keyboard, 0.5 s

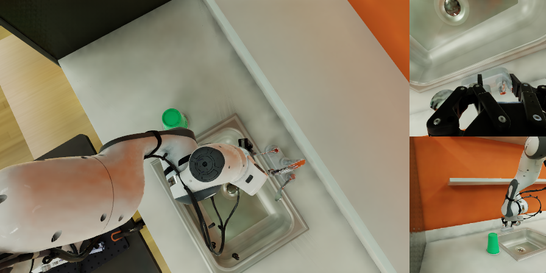R 155 762 28, 44 89 4, -8 -1 100, 49. Camera 965, 0 99 14, 100 0 0

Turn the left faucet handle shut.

-
